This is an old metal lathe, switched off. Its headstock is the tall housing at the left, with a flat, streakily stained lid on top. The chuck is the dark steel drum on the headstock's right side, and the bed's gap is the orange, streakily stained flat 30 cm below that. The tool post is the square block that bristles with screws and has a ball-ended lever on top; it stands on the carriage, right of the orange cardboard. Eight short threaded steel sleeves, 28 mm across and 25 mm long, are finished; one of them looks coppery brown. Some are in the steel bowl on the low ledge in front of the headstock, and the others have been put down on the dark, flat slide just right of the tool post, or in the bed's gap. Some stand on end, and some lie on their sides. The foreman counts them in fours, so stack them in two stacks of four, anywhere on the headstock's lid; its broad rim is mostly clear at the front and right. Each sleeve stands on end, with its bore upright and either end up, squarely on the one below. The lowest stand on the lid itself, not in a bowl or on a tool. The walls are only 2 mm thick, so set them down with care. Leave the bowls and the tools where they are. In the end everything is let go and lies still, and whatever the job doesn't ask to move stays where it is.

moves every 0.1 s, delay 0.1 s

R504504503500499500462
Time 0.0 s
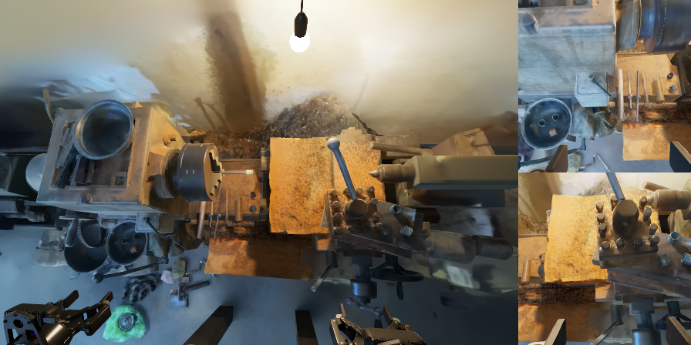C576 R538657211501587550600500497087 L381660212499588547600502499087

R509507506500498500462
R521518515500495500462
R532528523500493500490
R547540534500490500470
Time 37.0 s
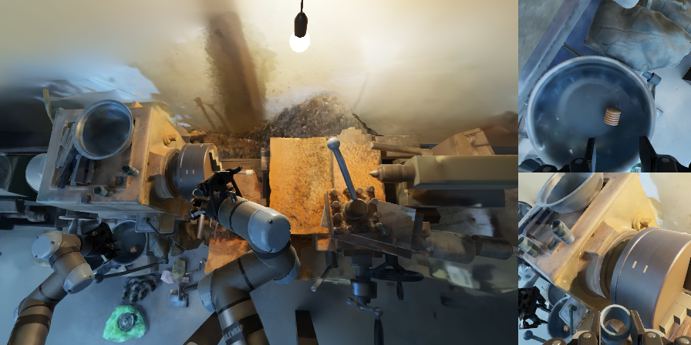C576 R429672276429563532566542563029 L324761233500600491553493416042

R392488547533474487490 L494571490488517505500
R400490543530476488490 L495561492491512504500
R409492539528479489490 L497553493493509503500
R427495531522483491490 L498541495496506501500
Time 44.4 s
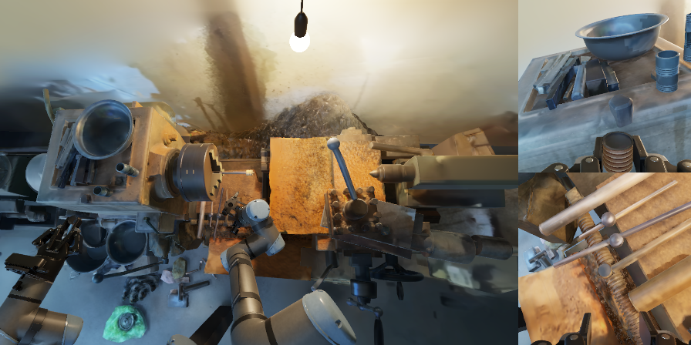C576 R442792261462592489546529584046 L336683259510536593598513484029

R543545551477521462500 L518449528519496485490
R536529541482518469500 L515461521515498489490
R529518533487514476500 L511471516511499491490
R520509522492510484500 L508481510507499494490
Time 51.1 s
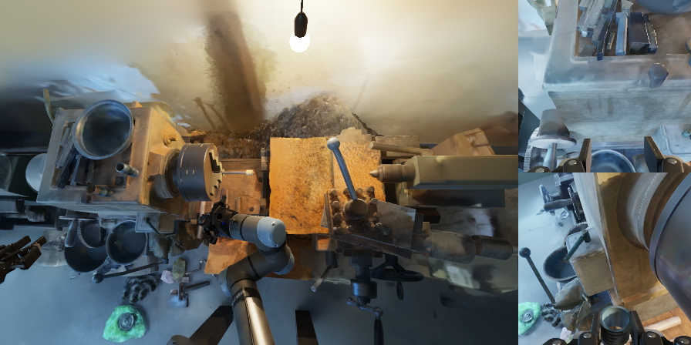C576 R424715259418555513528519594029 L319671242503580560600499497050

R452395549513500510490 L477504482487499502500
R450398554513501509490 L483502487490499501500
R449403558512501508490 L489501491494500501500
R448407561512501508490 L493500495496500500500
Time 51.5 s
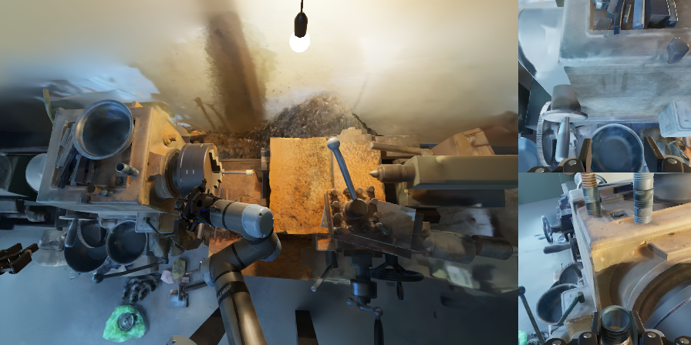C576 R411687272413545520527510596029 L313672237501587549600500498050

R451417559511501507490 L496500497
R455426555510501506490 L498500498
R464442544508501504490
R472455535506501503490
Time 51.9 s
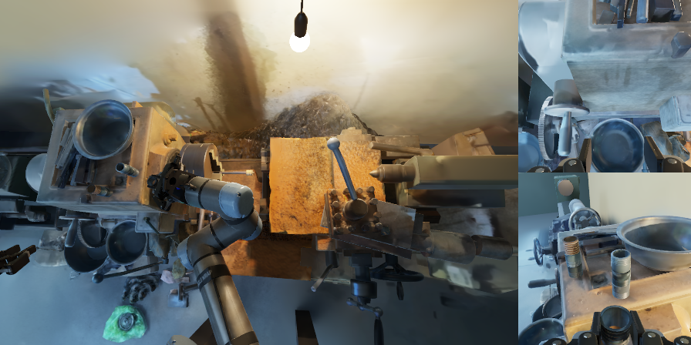C576 R400670284411539524527504596029 L312673237501588548600500498050

R481470523504501502490
R489482514
R494490508
R497495504
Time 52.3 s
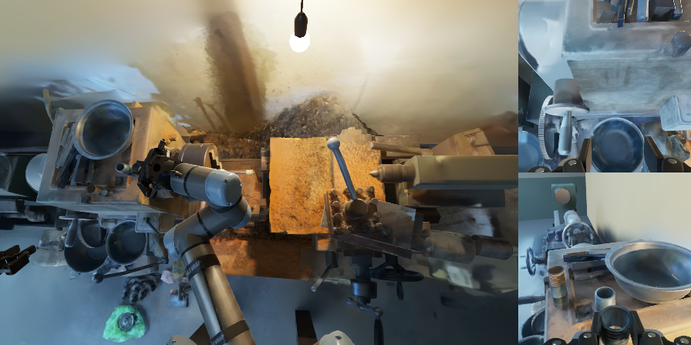C576 R395661291410536526528500596029 L312673236501588548600500498050

R498497502
R499498501
hold
hold
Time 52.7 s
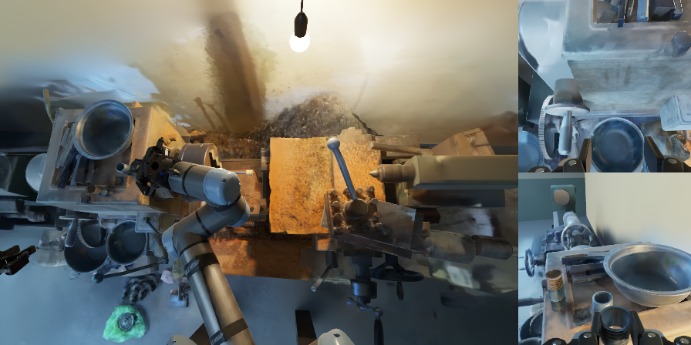C576 R394660292410536526528500596029 L312673236501588548600500498050

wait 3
R494500500
R487500501
R470502503
R455503506
R450506506
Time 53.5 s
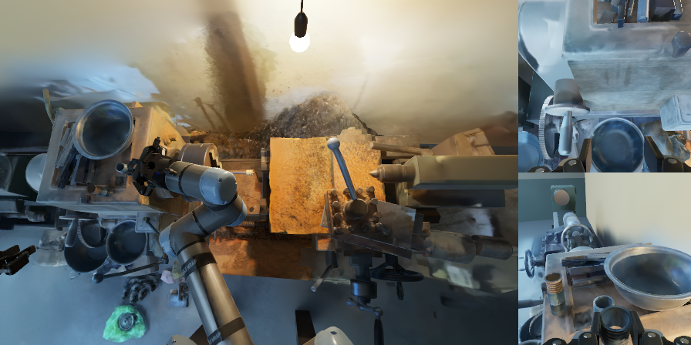C576 R391660292410536526528500596029 L312672236501588548600500498050

R450508506
R459511505
R468513504
R479513503
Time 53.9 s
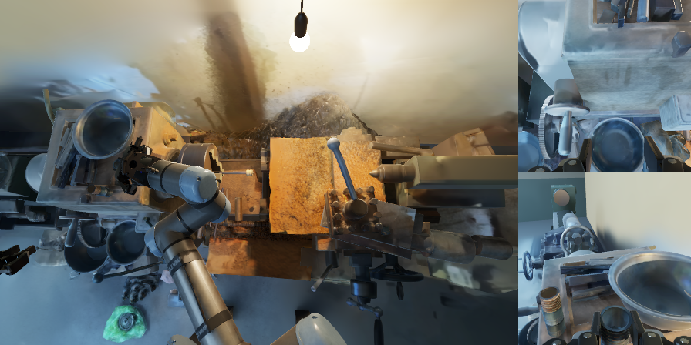C576 R380662293410536526528500596029 L312673236501588548600500498049

R487512502
R493509501
R497506501
R499503500
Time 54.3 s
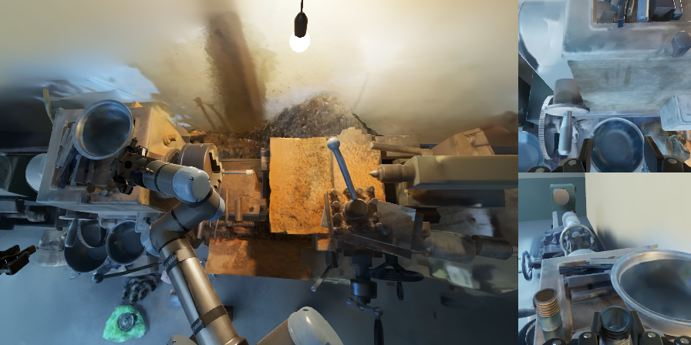C576 R376665294410536526528500596029 L312673236501588548600500498049

hold
hold
hold
R500501500500500500514
R500501500500500500508
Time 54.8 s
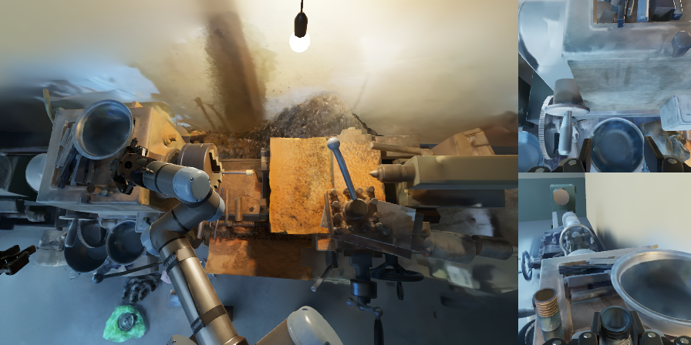C576 R376665294410535526528500596029 L312673236501588548600500498049

R504497499500500500508
R507493498500500500508
R519488494501499498508
R530480491503499497500
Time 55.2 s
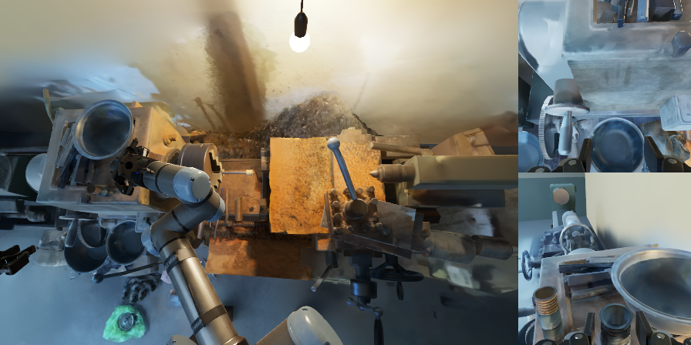C576 R376666294410536526528500596039 L312673236501588548600500498049

R553481484508498491500
R571485478512497487500
R589494472516495481500
R602501467520494477500
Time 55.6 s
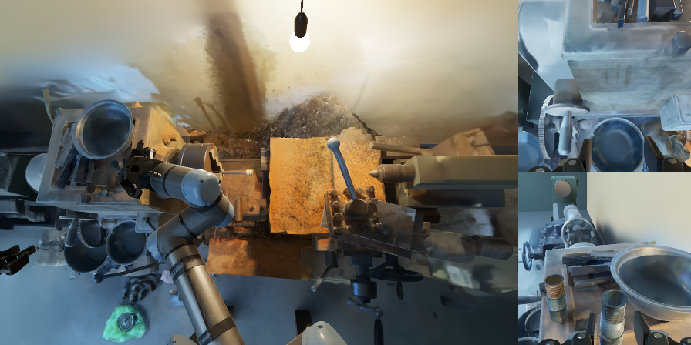C576 R387662291412540527526494596037 L312673236501588548600500498049

R609508463522493474500
R613512461524492471500
R614515458524491470500
R614517457525490468500
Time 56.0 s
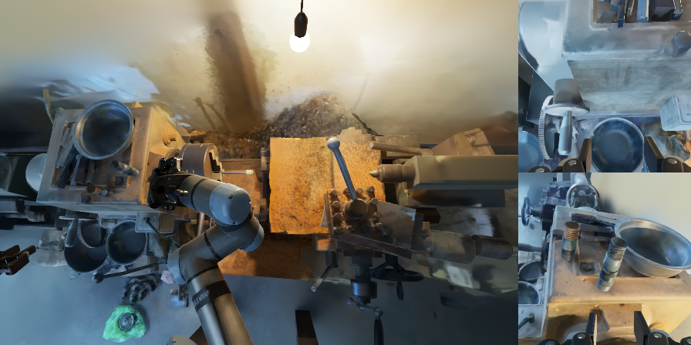C576 R412664283420552530518472594037 L312673236501588548600500498049

R614518455525488467500
R614519455524487466500
R613519454524486466500
R613520453523485466500
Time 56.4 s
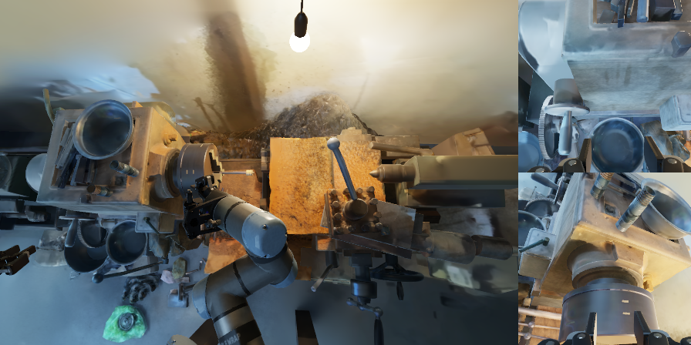C576 R439668273433565536499451587037 L312673236501588548600500498049

R613520452523484466500
R612520452522483467500
R612520452522482467500
R612521453521481467500
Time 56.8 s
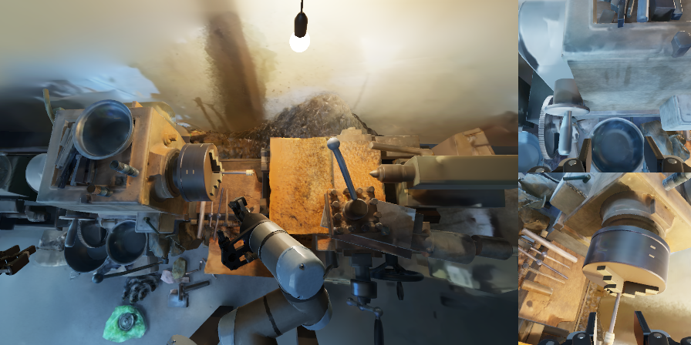C576 R466674262448574542472439574037 L312673236501588548600500498049

R612521454520480468500
R612522455519478469500
R613523457518477470500
R613524459517476470500
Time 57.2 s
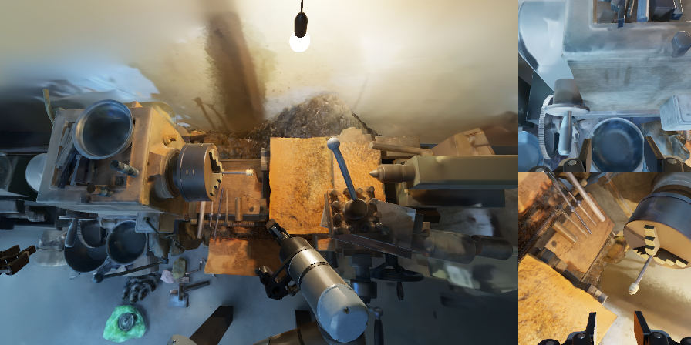C576 R496680250462579548442439554037 L312673236501588548600500498049

R614525464516475471500
R614526467515474472500
R614528474514473473500
R614529479514472473500
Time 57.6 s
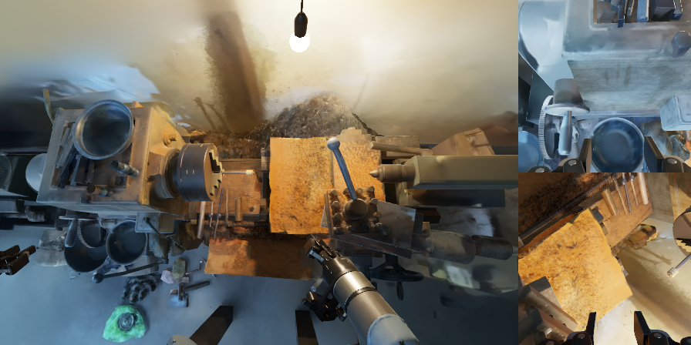C576 R520685243470580552421449534037 L312673236501588548600500498049

R614532488514471474500
R614535495513470474500
R612539503512470475500
R611543510512470476500
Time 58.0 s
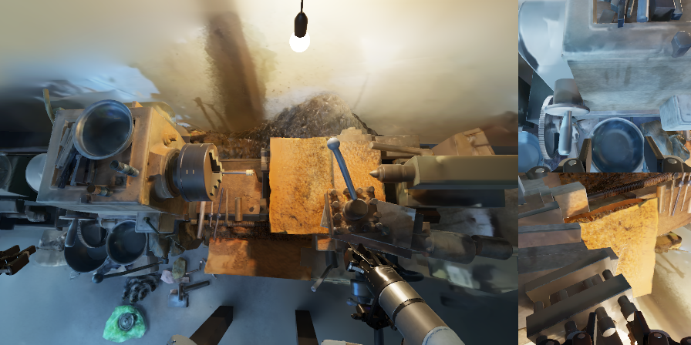C576 R548693240475580554407465509037 L312673236501588548600500498049

R597545516511474479500
R583549520509477482500
R559544518507484487500
R539538516505489491500
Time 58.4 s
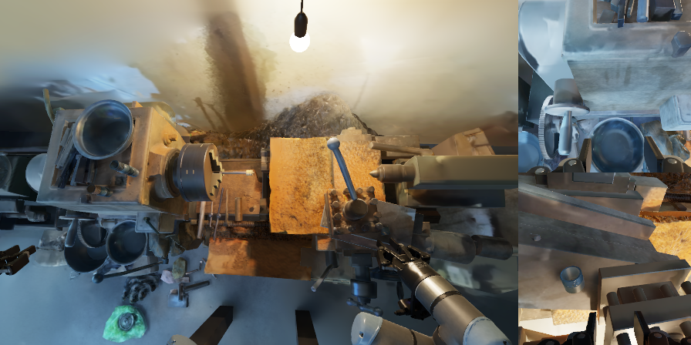C576 R571705243477580556403483485037 L312673236501588548600500498049

R522526511503494494500
R512515507502497497500
R506507504
R503502502
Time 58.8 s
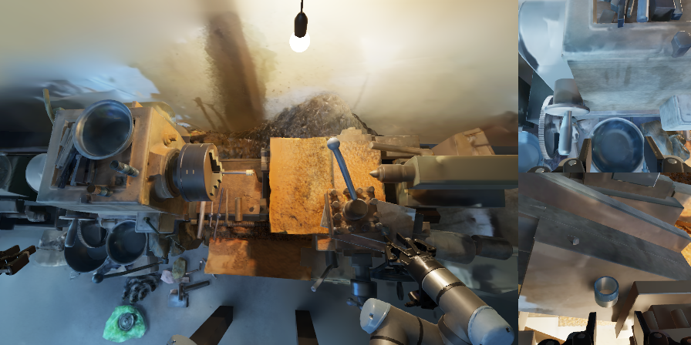C576 R578712246478580556403489478037 L312673236501588548600500498049

R502500501
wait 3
R500504503
R500510506
R499519509
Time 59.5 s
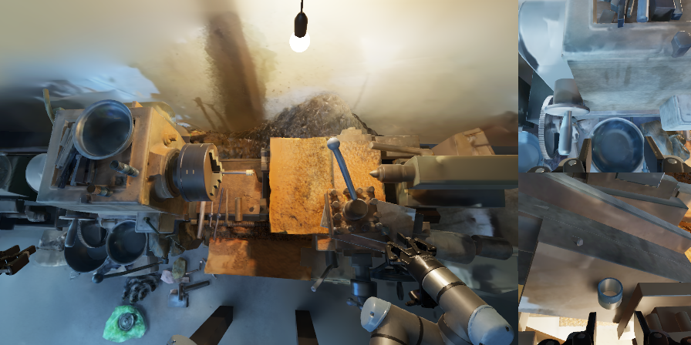C576 R579713247478579557403489477037 L312673236501588548600500498049

R497526511
R496528510
R496527509
R497523506
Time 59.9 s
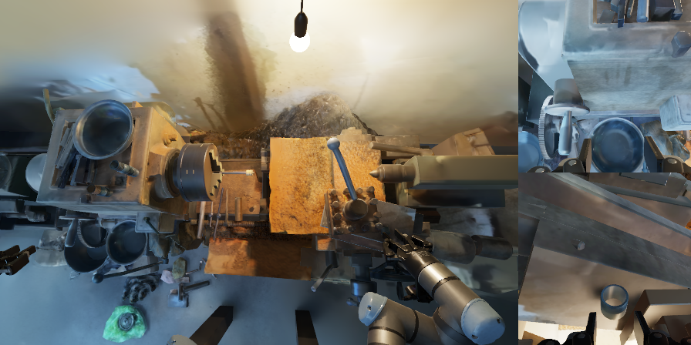C576 R578718249478579557403489477037 L312673236501588548600500498049

R497518505
R498513503
R498508502
R498505501499500500463
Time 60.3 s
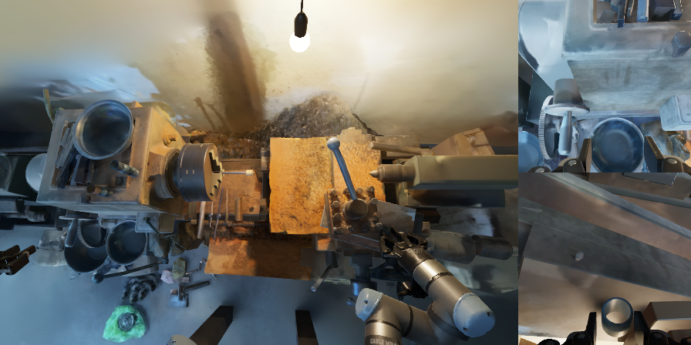C576 R578722250478579557403489477037 L312673236501588548600500498049

R499503500499500500463
R499502500499500500463
hold
R499500500500500500471
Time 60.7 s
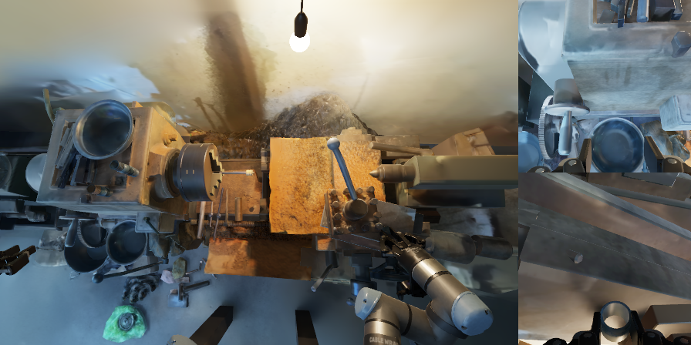C576 R578723251478579557403489477029 L312673236501588548600500498049

R500500500500500500471
R500495499500500500471
R500489499
R500476496499501501490
R500463494499502501490
R495454479496510506490
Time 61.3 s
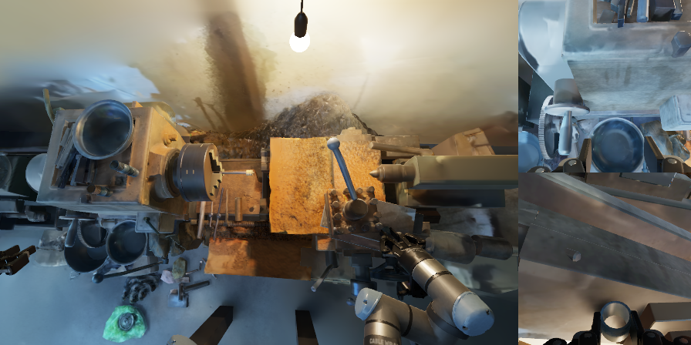C576 R577722250478580556403489477029 L312673236501588548600500498049

R491449464492517510490
R469451455488525516490
R449455451485531520490
R424462460484533521490
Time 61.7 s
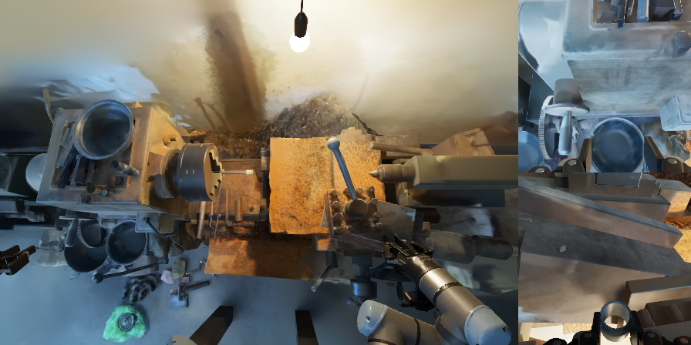C576 R575710244478581554402481490029 L312673236501588548600500498049

R407466470484533522490
R395470484485531521490
R388472494486529521490
R385474503486527521490
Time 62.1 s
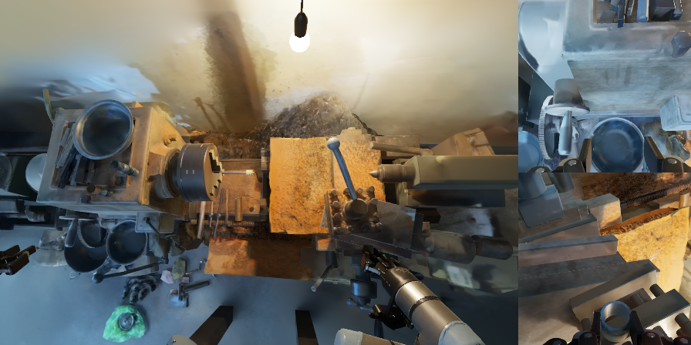C576 R554702236477584549409464520029 L312673236501588548600500498049

R384474510487525521490
R383475516487524521490
R383473521487523521490
R383473525487522521490
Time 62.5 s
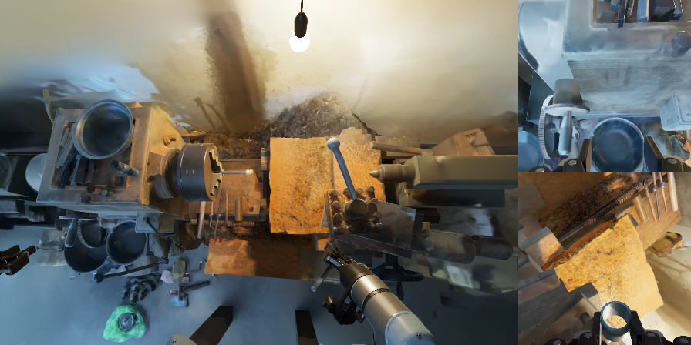C576 R526696238473586544423453543029 L312673236501588548600500498049

R383473528486522522490
R383474530486521522490
R383473532485521523490
R384473533485521523490
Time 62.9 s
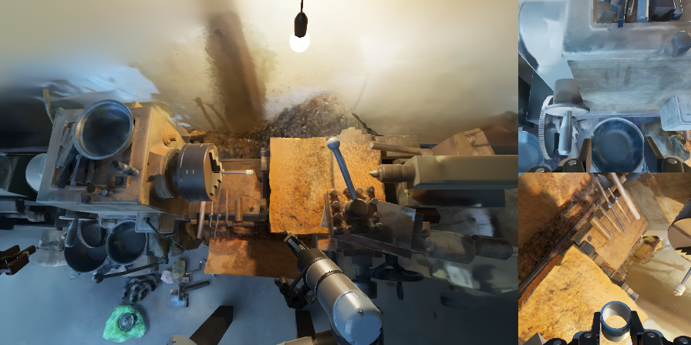C576 R495689245464585539444447564029 L312673236501588548600500498049

R383473534485520524490
R384473535484520524490
R384473535484520524490
R384472535483520524490
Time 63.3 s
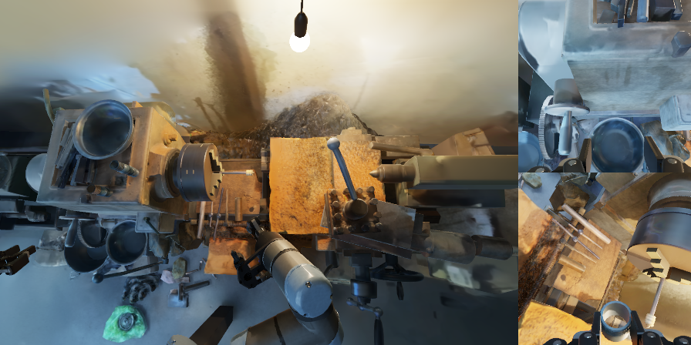C576 R471684253455582536464447577029 L312673236501588548600500498049

R383472534483519523490
R383472534483519523490
R383472533482519523490
R383472532482519522490
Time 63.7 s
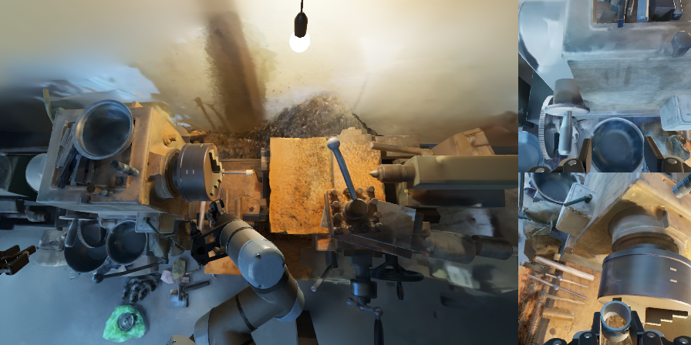C576 R443678261446577533487454588029 L312673236501588548600500498049

R383472532482519522490
R383472531481518522490
R383472531481518522490
R384472530481517521490
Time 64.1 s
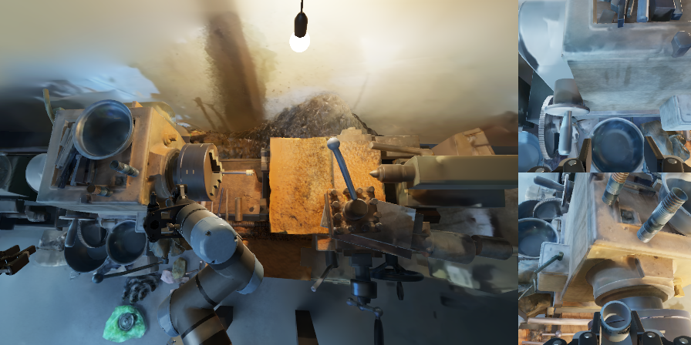C576 R415672269437572531509468594029 L312673236501588548600500498049

R384472529481517521490
R393474526482515519490
R402476523483514517490
R422481518487511514490
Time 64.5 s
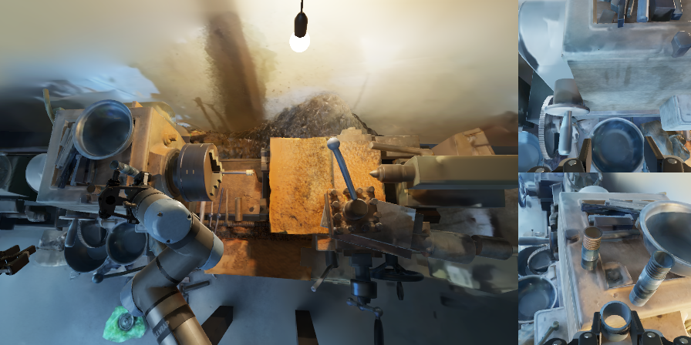C576 R387665276430565529527486595029 L312673236501588548600500498049

R439485514490508511490
R461490509493505507490
R477493505496503504490
R488495503498501502490
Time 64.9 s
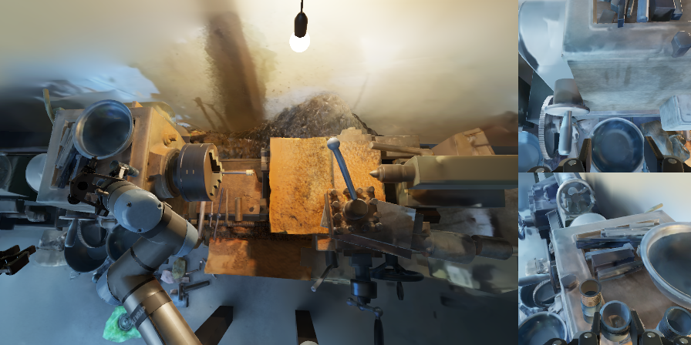C576 R371662279426561529535498594029 L312673236501588548600500498049

R494497501
R497497501
R499498500
R499498500
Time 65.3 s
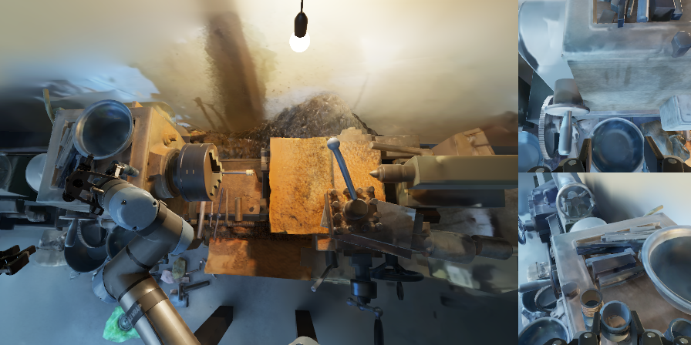C576 R369661280426561528536500593029 L312673236501588548600500498049

hold
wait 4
R496501499
R491501498
R479502496
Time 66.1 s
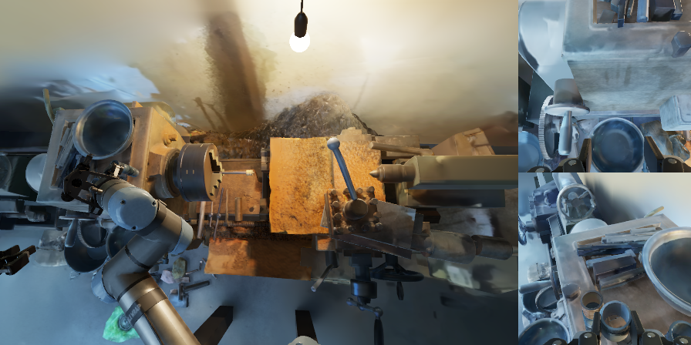C576 R368661280426561528535500594029 L312673236501588548600500498049

R469503495
R467506495
R467509495
R475511496
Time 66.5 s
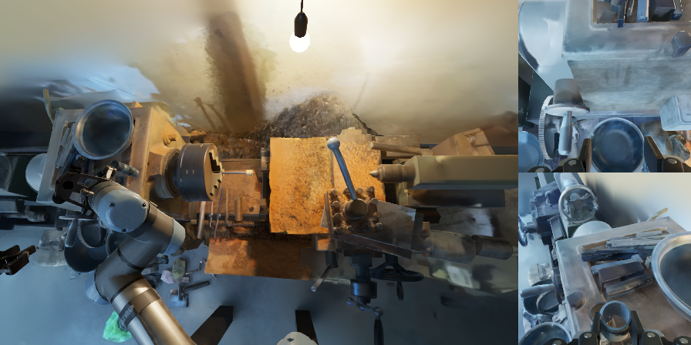C576 R363662278426561528535500594029 L312673236501588548600500498049

R481513497
R488512498
R493511499
R496508500
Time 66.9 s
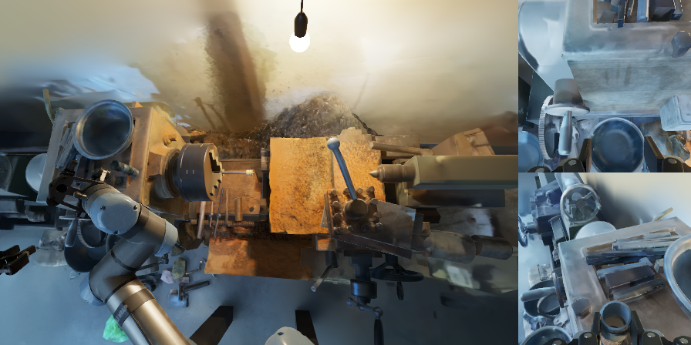C576 R357664278426561528535500594029 L312673236501588548600500498049

R498507500
R499505500
R500504500
R500503500
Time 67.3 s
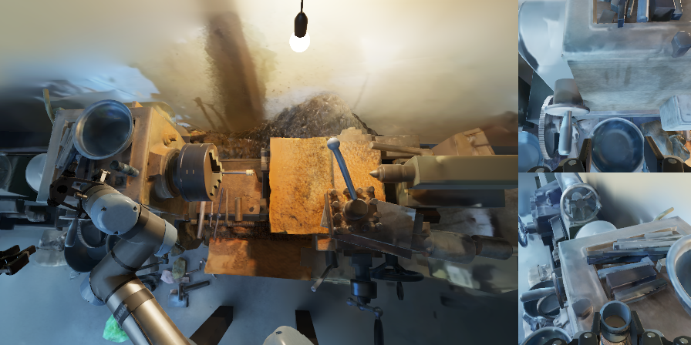C576 R357665277426560528535500594029 L312673236501588548600500498049

R501502500
R501502500
R501502500
hold
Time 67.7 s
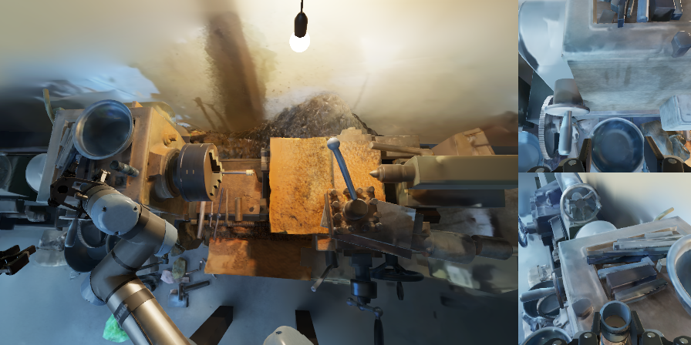C576 R357666277425560528535500594029 L312673236501588548600500498049

hold
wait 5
R501501500499501500521
R501501500499501500521
R503497499500501500521
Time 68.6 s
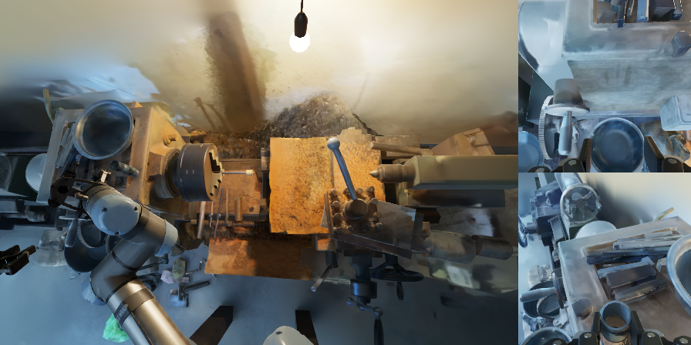C576 R357666277425560529536500593029 L312673236501588548600500498049

R506492498500500500521
R512480496500500500521
R517465493500500500506
R524452491
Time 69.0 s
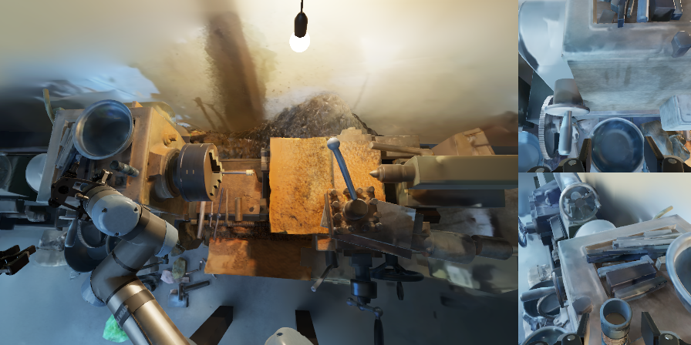C576 R358665277426561529536500593050 L312673236501588548600500498049

R529442489
R527444490
R523450492
R516464494
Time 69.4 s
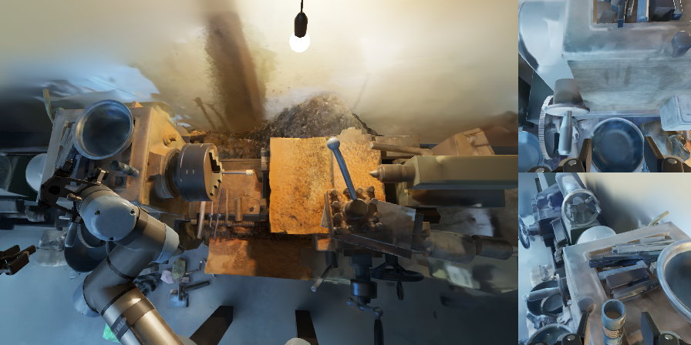C576 R363654275426561528536500593050 L312673236501588548600500498049

R510476496
R506484498
R504490499
R503492500
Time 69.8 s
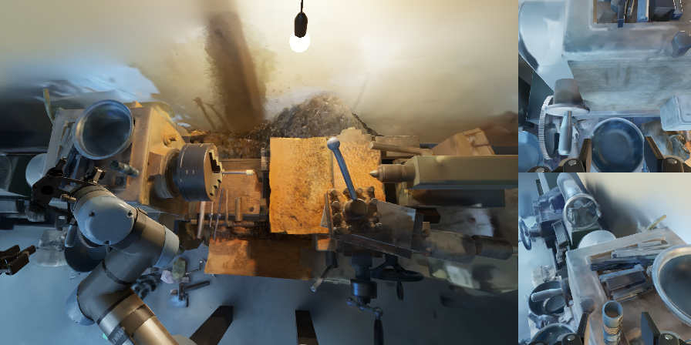C576 R366648274426561528536500593050 L312673236501588548600500498049

R502494500
R502494500
R501496500
R500498500
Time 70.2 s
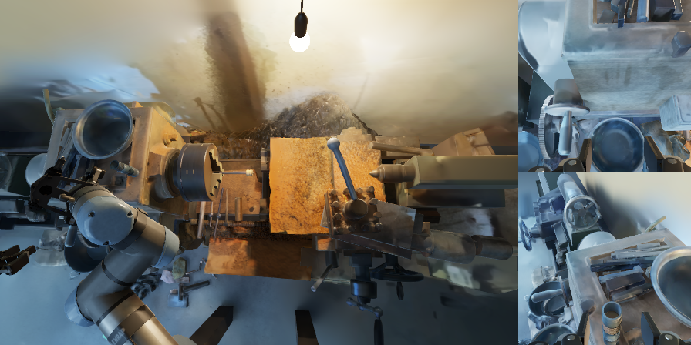C576 R367647274426561529536500593050 L312673236501588548600500498049

hold
hold
hold
hold
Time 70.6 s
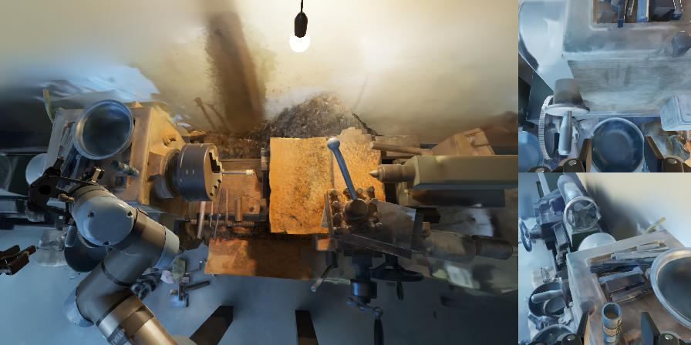C576 R367646274426561529536500593050 L312673236501588548600500498049

hold
hold
hold
hold
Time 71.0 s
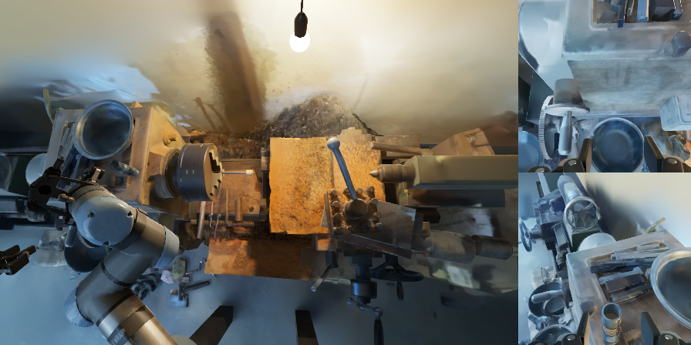C576 R367646274426560529536500593050 L312673236501588548600500498049

hold
hold
hold
hold
